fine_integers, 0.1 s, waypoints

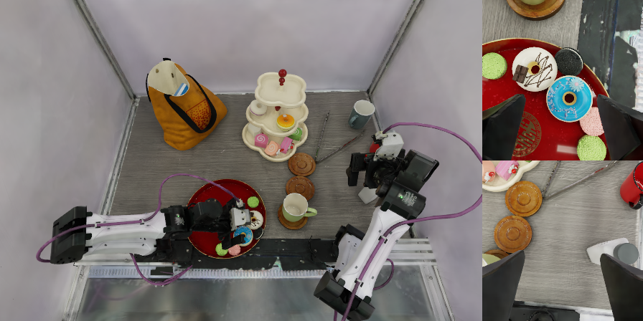R 188 -342 256, 82 6 -57, 8 -100 2, 86. L 62 30 89, 11 -81 -57, -99 -13 -1, 84. Camera -185 -6 963, 50 4 -86, 1 -100 -4
18757,-34155,25608,-27554,-1263,-14500,8568,6170,2987,8852,17616,-15515,9262,8366

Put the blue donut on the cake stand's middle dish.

18743,-34163,25389,-27537,-1231,-14324,8548,5195,2958,8173,17075,-15925,9028,8356
